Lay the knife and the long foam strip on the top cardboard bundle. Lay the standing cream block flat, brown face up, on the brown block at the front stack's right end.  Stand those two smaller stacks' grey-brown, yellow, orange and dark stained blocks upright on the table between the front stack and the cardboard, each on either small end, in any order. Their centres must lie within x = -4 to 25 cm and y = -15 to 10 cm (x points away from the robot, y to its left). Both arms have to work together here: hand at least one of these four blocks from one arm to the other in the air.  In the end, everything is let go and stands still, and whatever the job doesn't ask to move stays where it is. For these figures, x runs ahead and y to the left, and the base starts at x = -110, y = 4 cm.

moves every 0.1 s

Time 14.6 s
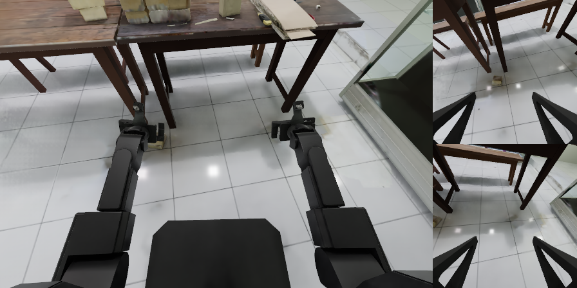C560 R573629353507553584599485501099e581606235 L437631351490555583599516501099e432606233

R496480496497493498500 L501478504497500499500
R493458493495486496500 L500455508494499499500
R496434495499484495500 L501430517498500499500
R496432495499484494500 L499420523500500499500
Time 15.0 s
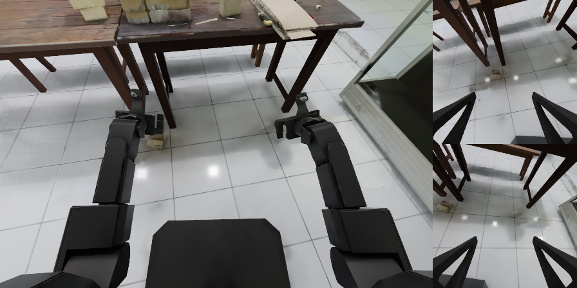C560 R570618347494564577596483522099e590603236 L439619351492567574599513499099e432605240

R491433497500483495500 L496424520499499500500
R491432498500483495500 L495430517498499500500
R494435496499484494500 L498431517498500500500
R493436496499483495500 L497430516498499500500
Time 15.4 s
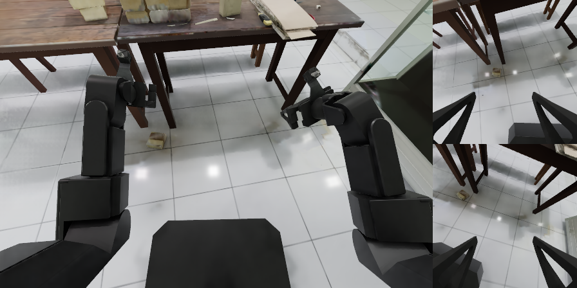C560 R566599344481570569588482543099e600597243 L439599355492573568599511499099e430602254

R492437496499483495500 L497431516498499499500
R493439495498484494500 L498432515497499499500
R492440495498484495500e540453537 L496433514497499500500
R492441494498484494500e545442535 L481436509492499511500e383348551
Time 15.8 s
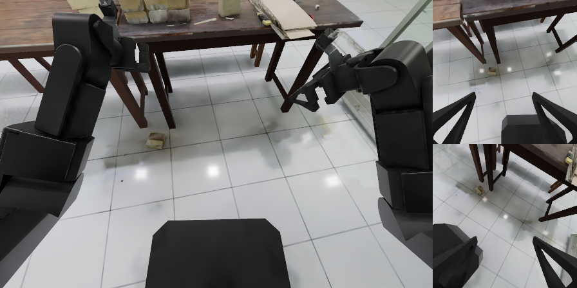C560 R561575340466577554572484568099e614581259 L441573360498579561600503499099e406574275

R498444492497483491500 L486434510492499508500e431355543
R492444493498483494500 L493432511494499506500e469377533
R495447493497484493500e537413525 L492435513496499505500
R496448492496485493500e529412521 L492442513495498502500
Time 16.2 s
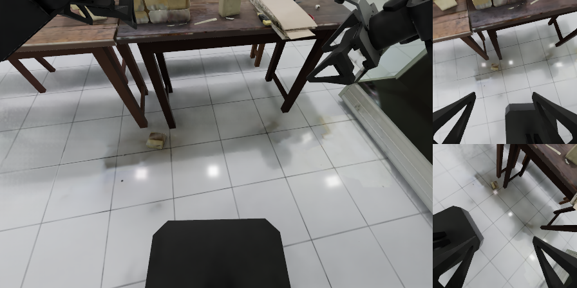C560 R557553335458582538550486586099e629551270 L442549363498586551600505496099e391528287

R498448494496486492500 L492444513494497502500e505418507
R497450496495486493500 L489436514495496502500e509417502
R496450497495486494500e503418511 L487434515496495502500
R500449497495487494500 L491438515495496500500
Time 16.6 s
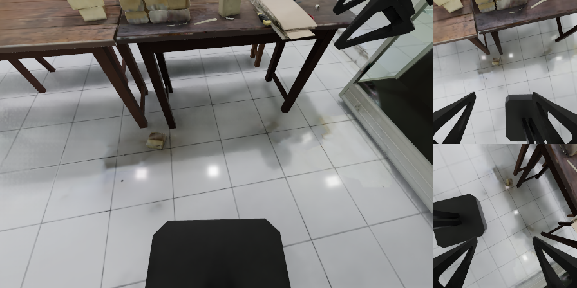C560 R553533330457588519525491596099e632519277 L440527367497592540600504497099e395498289

R501448498495488494500 L497441515494497500500
R498450498495487495500 L495437515495496501500
R497448499495487494500 L492435515496495501500
R493449498495487494500e463407492 L490435514496495500500
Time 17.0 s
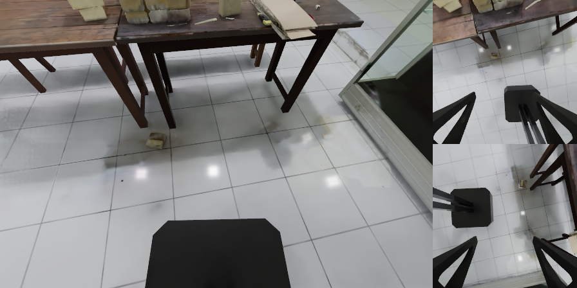C560 R551513325459591500500500600099e627489276 L442506370500596528600502495099e409472287

R497469504498495495500 L489443513497495500500
R503489508501502496500 L486448513499494502500e560452491
R503504504 L489471510498494501500
R502504503e495485495 L485467509501493505500
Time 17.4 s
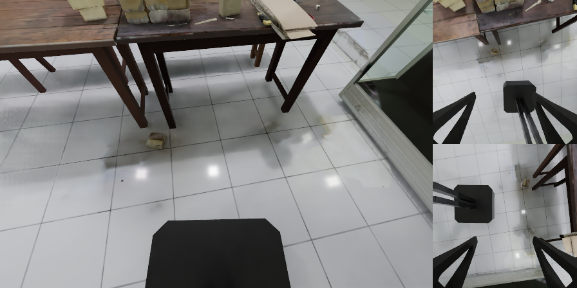C560 R549508326461592499497500600099e620475274 L442493374500598521600500498099e429456285

R502503503e493481493 L493477503
R505496501500502497500 L488480504503496503500
R499487500 L497484502
R497494501e496482497 L500492501500500500500
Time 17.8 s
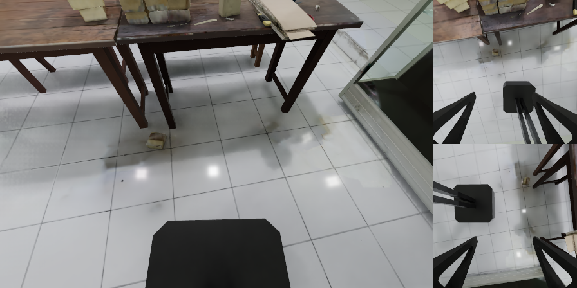C559 R552509327463593498497501600099e620471274 L439489374498597522600502502099e434454284

R497495500e495479498 L500494500
R500493500e496478498 L499490500e499487502
R496490499 L499488501e499485502
R498492499e499482501 L499485500e499483501
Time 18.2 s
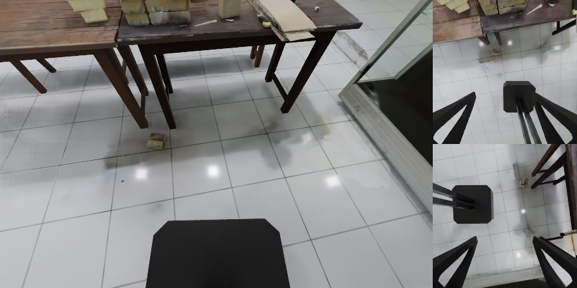C559 R551511328462593500498500600099e619469273 L439489374498597522600502502099e434454284

R498492497e500481501 L499484500e500482501
R500493498e500482501 L499484500e500482501
R499491497e500484501 L499484500e500484501
R499491498e501487502 L500490502498500499500e501487504
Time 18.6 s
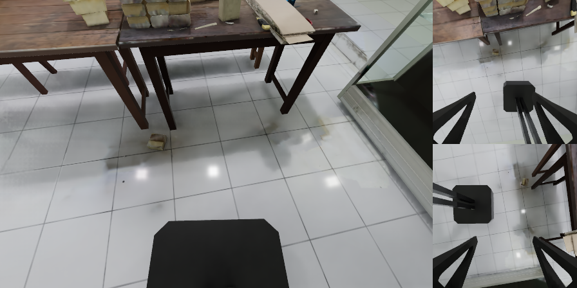C560 R554514329463593500499500600099e621470274 L443490377498597522600502501099e436455288

R499493499e502489503 L499493503e500488505
R499495498e503491503 L499496502e500489505
R499492498e503489501 L498494502498499500500e500488504
R500493499e504490501 L498490501e500487503
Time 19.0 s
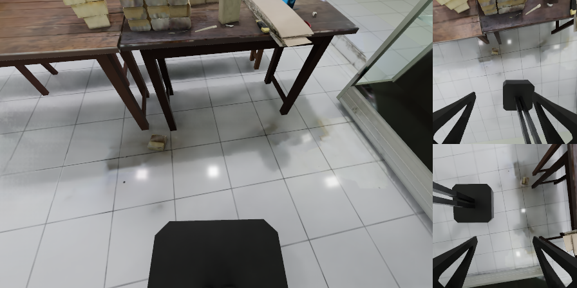C561 R553513323463593500500500600099e620467268 L443489373499598520600501499099e435452284

R500495499e503490502 L498490501e499486502
R500493498e503489501 L498488501e499485501
R500492499e503488501 L498486501e500485501
R500493498e502490500 L498484501e500486499
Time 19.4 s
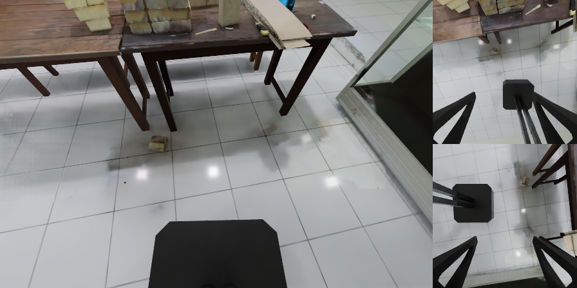C560 R551518324463593500500500600099e619470270 L440491374499598520600501500099e433454285

R499493499e503492501 L499493502e500490503
R500492498e503493501 L498496502499500500500e500491504
R499494501 L499498502498500500500
R500496500e504493502 L499497502e500490505
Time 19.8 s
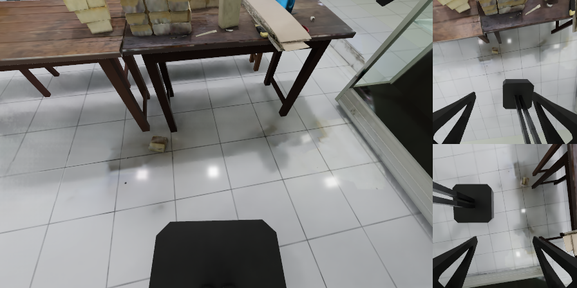C560 R550520326463593499498500600099e620472274 L438493373499598519600501502099e433454285

R500496499 L499492501e500487503
R499493499e503490501 L499487501e500485501
R500493499e503489501 L499486501e500485501
R500494499e502491500 L499484501e500486499
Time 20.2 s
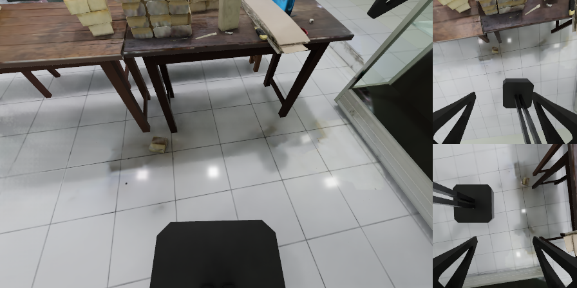C560 R552523330463593499498500600099e623473279 L441493378499598519600501501099e435454290

R500494499e502491501 L499492501e500489502
R500494499e502491501 L499492501
R499494500 L499490501
R500498501 L499501502498499500500
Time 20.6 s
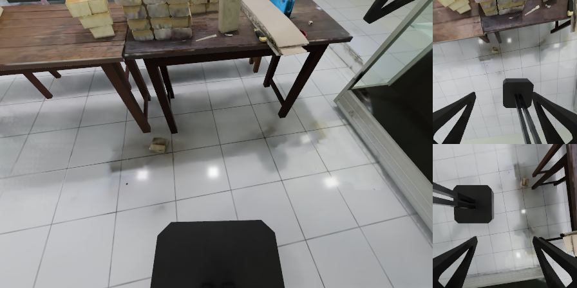C559 R552526325462593499498500600099e624476274 L441495373499598519600501501099e436456285

R501498500 L499501502
L499499502
L499494502e500489504
R500497499 L499488501e500486502
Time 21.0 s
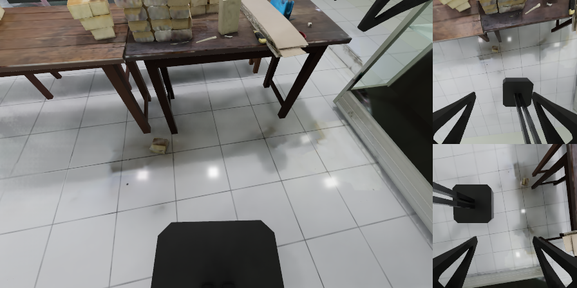C559 R547528329463593499497500600099e619476278 L436496376499599517600501502099e430456289

R500496499 L499486501e500485501
R501496499 L499487501e500487500
R501496499 L500495502498500500500e501491504
R501496500 L500496502
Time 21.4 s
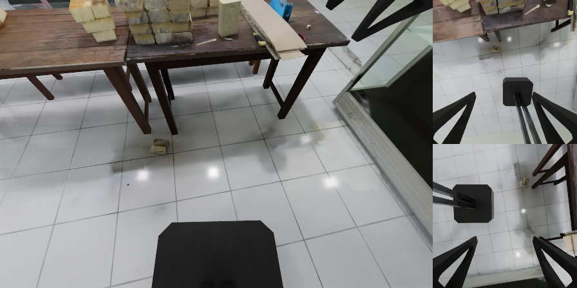C560 R552528325463593499498500600099e624474274 L441495373499599516600501501099e435454286

R500496500 L500494502
R500496499 L500488501
R500495499 L499485501
R500494500 L500493501
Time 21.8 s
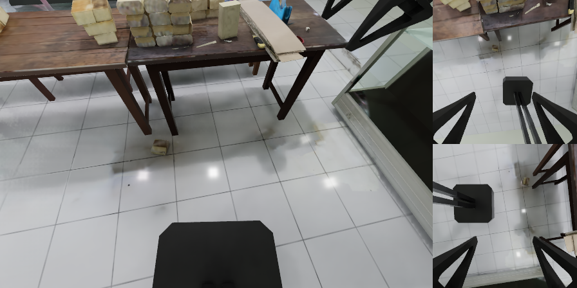C560 R551534328463593499499500600099e623478278 L440499378499599515600501501099e434457291

R500493500 L500494501
R499495502e503498502 L500493501
R499498502 L500489501
R500510500e504502505 L500496502499500500500e501492504
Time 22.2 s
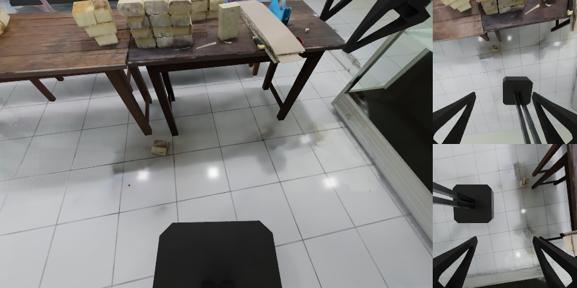C560 R549535326463593500499500600099e622481276 L439498376499599516600501501099e432457289

R500504499 L500495502
R501499500 L500495501
R501492499 L501490501e501489501
R501501501 L501495501498500500500e501490504
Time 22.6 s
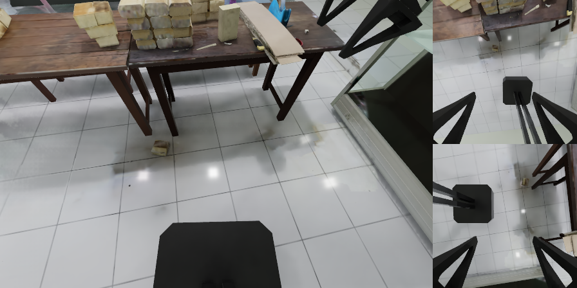C560 R549538326463593500498499600099e622481277 L439499376499599515600501501099e432458289

R501500500 L501494501e500489504
R501491498 L501488501e501488501
R500494500 L500490501e501489502
R500494500 L501489501e500488501
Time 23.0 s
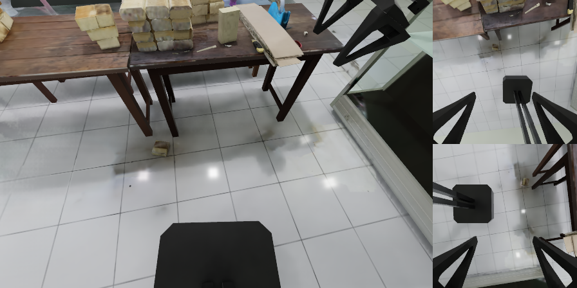C560 R551540326463593499498500600099e624483277 L440501375499599514600501502099e434458289

R501491499 L501487501
R500500500 L501494501
R500499500 L500493501e500491502
R500495500 L500490501
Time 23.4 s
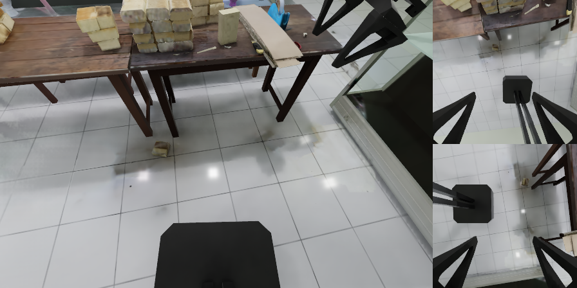C559 R552541329463593499498500600099e626482281 L441500378499599514600501502099e435457292

R501501499 L500495501499500499500e500491503
R500497500 L500494501
R501494499 L499491501
R500501500e504501503 L499497502499499500500
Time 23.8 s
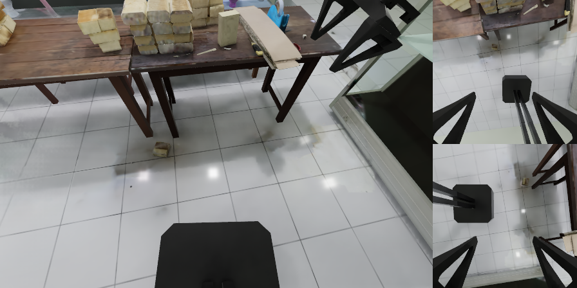C560 R550543325463593499498500600099e623484278 L439502375500599514600500502099e433459289

R500500500 L499496501
R499497499 L500494501
R500499500 L500497501e501492504
R500492500 L500491501
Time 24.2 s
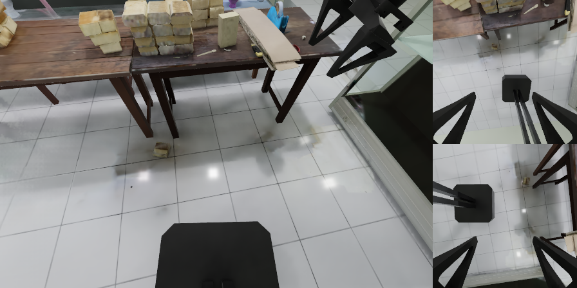C560 R551546325463593498498501600099e625487278 L440503375500599513600500502099e434460289

R500494501 L500492501
R500496500 L500494501
R499497501 L500496501
R499498501 L500497501
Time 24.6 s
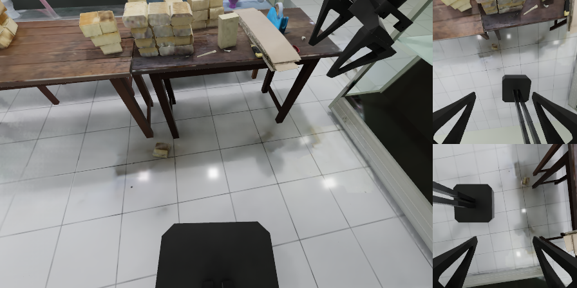C560 R551547325463593499498501600099e625487278 L440503375500599513600500502099e434460289

L500497501
L500497501
L500498500
L500498500
hold
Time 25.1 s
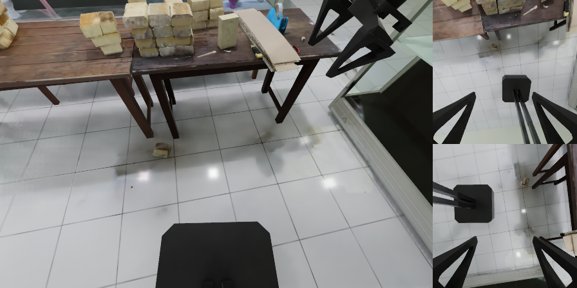C560 R551547325463593499498500600099e625487278 L440503375500599513600500502099e434460289

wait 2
B505501500
B510502500
B515502500
B519503500
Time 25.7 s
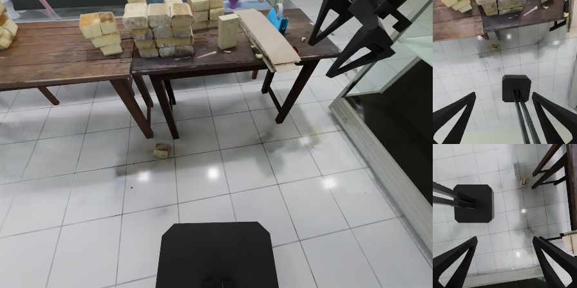C560 R551547325463593499498500600099e625487279 L440503375500599513600500502099e434460290

B520503500
B520503500
B520503500
B520503500
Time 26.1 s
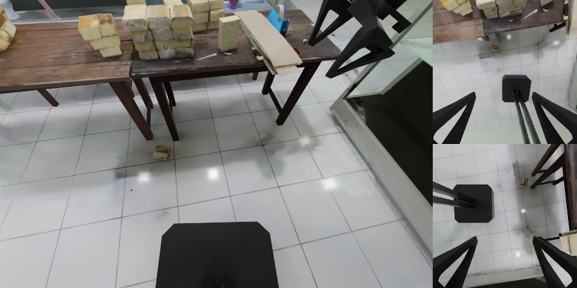C560 R550549325463593498496500600099e625489279 L438506373500599513600500504099e434462287

B521504500
B521504500
B521504500
B521504500
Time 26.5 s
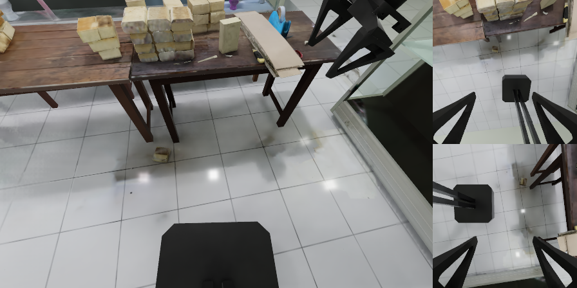C560 R549546325463593499498500600099e623486278 L438503375500599513600500502099e432460290

B520503500
B520503500
B520503500
B520503500
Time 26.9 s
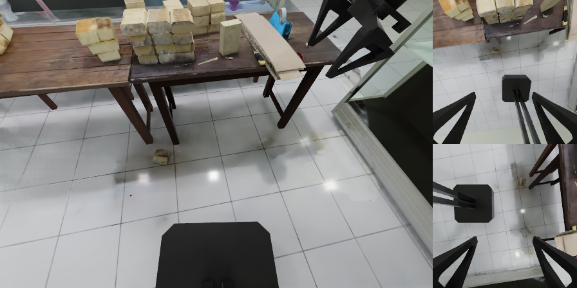C560 R553546325463593499498500600099e627486278 L442503375500599513600500502099e436459289

B521504500
B521504500
B521504500
B521503500
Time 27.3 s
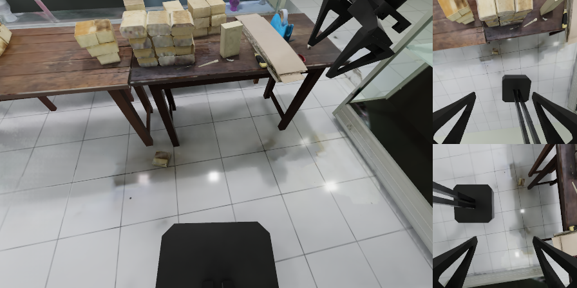C560 R551546326463593499498500600099e625486280 L440503376500599513600500503099e435459290

B521503500
B520503500
B520503500
B520504500
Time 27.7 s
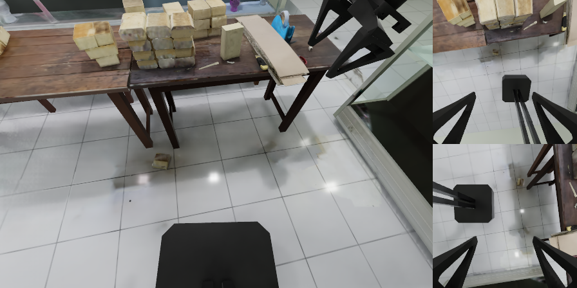C560 R548544329463593499498500600099e621484282 L437501380500599513600500502099e431457294

B520504500
B521504500
B521503500
B521503500
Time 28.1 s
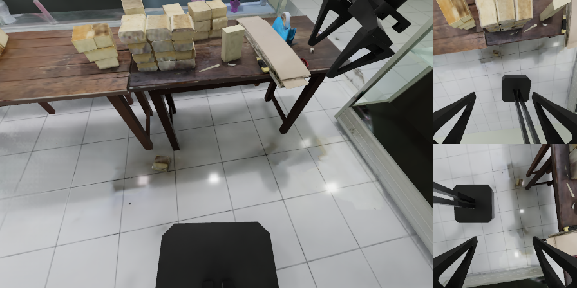C559 R548546325463593499498500600099e622486279 L437503375500599513600500503099e432459290

B521503500
B520503500
B520504500
B520504500
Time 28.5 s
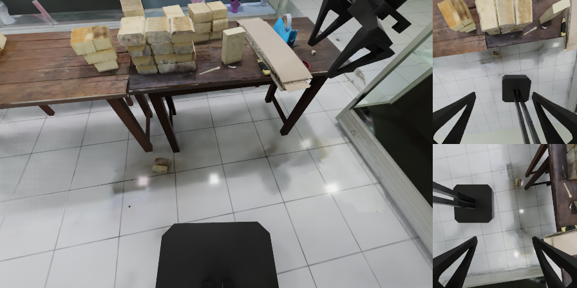C560 R550547323463593499497500600099e624487277 L438503372500599513600500503099e433460286

B520504500
B521504500
B521503500
B521503500
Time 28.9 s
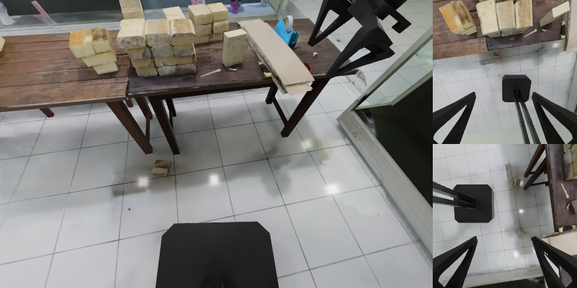C559 R553542323463593499498500600099e627483276 L442499374500599513600500502099e436456288

B521503500
B521503500
B520504500
B520504500
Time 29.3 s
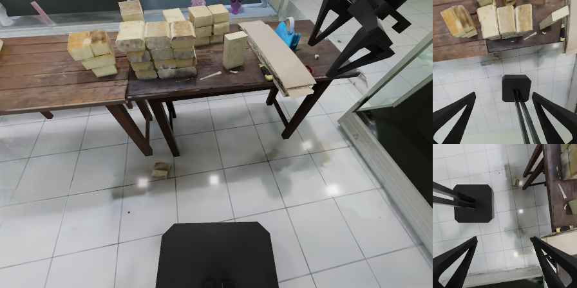C560 R551547326463593499499500600099e624487279 L440504377500599513600500502099e434460291

B520504500
B520503500
B521503500
B521503500
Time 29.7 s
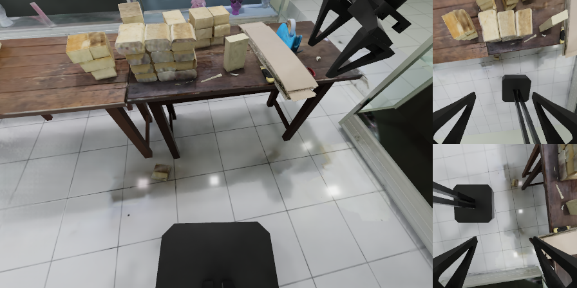C560 R554550327463593499497500600099e629490281 L443506377500599513600500503099e438463291

B521503500
B521504500
B521504500
B520504500
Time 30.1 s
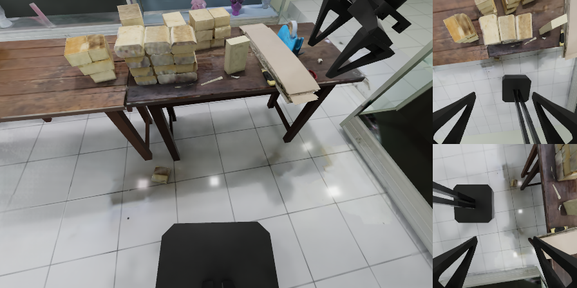C559 R550546326463593499498500600099e624486280 L438503376500599513600500503099e433459291

B520503500
B520503500
B520503500
B521503500
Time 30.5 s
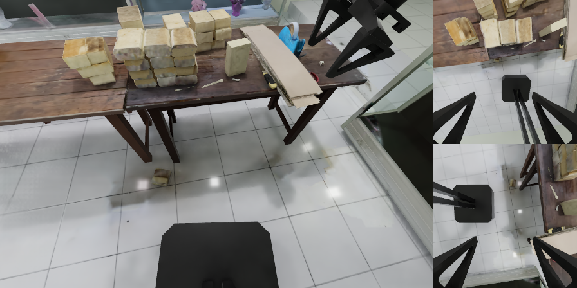C560 R550547325463593498497500600099e624487280 L438504374500599513600500504099e433461289

B521504500
B521504500
B521504500
B520503500
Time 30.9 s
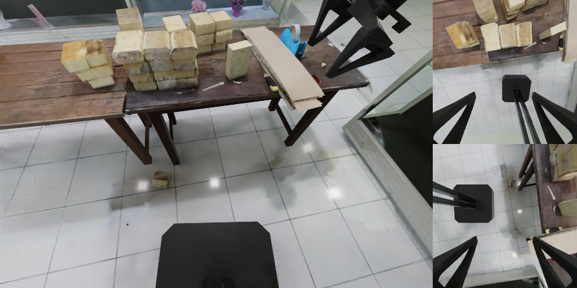C559 R550547326463593499498500600099e624488279 L439504377500599513600500502099e433461291

B520503500
B520503500
B520503500
B521504500
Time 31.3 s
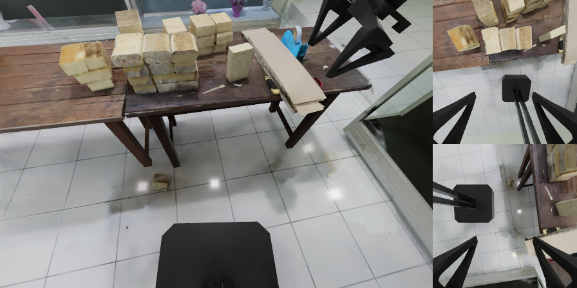C560 R551549323463593499498500600099e625490276 L440506374500599513600500502099e434463288

B521504500
B521504499
B521504500
B520503500
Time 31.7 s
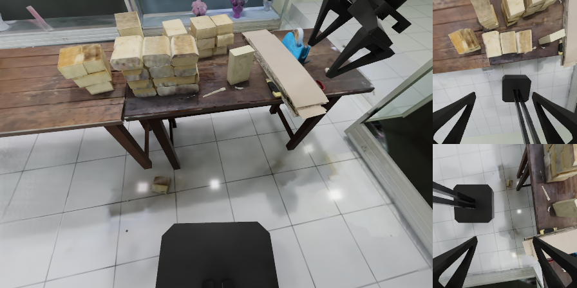C560 R551546327463593499497500600099e625486280 L440503376500599513600500503099e435459290

B520503500
B520503500
B520503500
B521504500
